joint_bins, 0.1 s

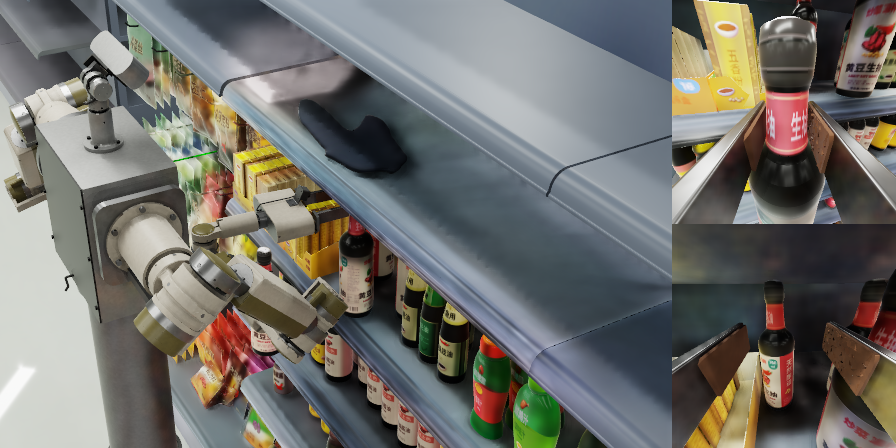R joints -50 108 -73 129 -97 -90, 505 68 223, 99 -11 1, -11 -99 -1, 68. L joints 78 50 -101 86 71 -120, 379 179 21, 97 -25 -2, -25 -97 -1, 33. Camera -428 -1586 1343, 42 74 -53, 87 -49 0

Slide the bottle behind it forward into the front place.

125 127 124 124 127 126 203 128 128 128 128 128 128 0
